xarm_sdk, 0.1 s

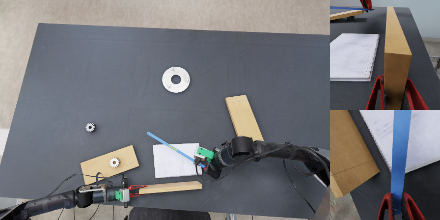R 260 -165 94, -28 32 -91, 82 -41 -39, 12. L 174 91 50, 7 -98 -18, -100 -7 0, 16. Camera 310 -7 872, 24 1 -97, -1 -100 -1
right.set_servo_cartesian([260.4, -165.4, 93.8, -156.5, -8.5, 59.6])
right.set_gripper_position(104)
left.set_servo_cartesian([173.9, 91.2, 49.9, -179.5, -79.9, -86.2])
left.set_gripper_position(141)

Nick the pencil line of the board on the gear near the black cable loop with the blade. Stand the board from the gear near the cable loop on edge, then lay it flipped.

right.set_servo_cartesian([268.0, -166.1, 81.4, -161.9, -7.7, 64.8])
right.set_gripper_position(0)
left.set_gripper_position(0)
